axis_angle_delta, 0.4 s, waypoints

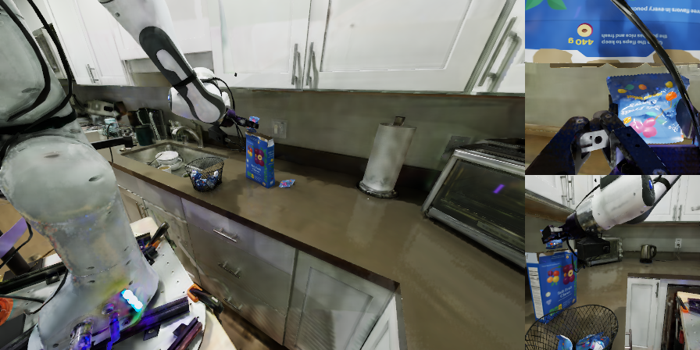R 595 190 291, 93 -11 -34, 12 99 1, 55. Camera 49 -421 448, 63 63 -45, 71 -70 1

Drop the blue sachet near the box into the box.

position: 2.0 -0.2 1.3; rotation: -0.30 -0.90 -0.33 2.2; gripper: 3.9
